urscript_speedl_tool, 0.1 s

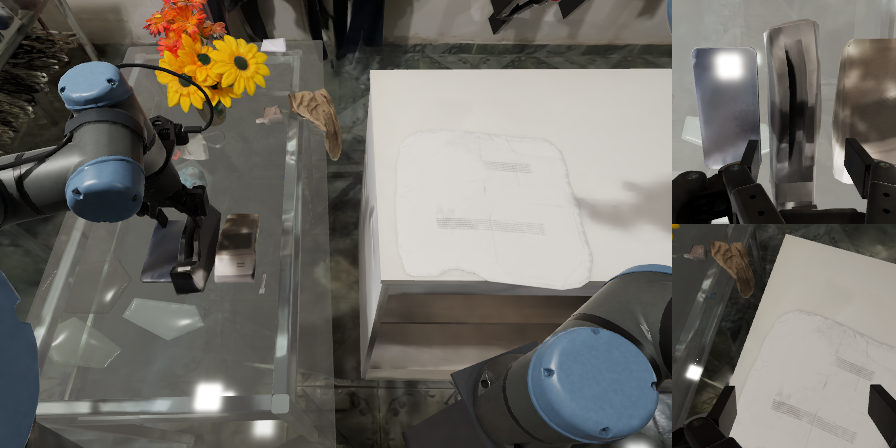R 224 280 453, -14 89 44, 95 -1 31, 88. L -298 628 388, 0 100 -1, 100 0 -1, 60. Camera 749, -1 85 52, 100 1 0

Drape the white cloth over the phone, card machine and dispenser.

speedl(in_tool([0.000, 0.000, 0.000, 0.00, 0.00, 0.00]), a=5) # right
rq_move(0) # right
speedl(in_tool([0.000, 0.000, 0.000, 0.00, 0.00, 0.00]), a=5) # left
rq_move(79) # left
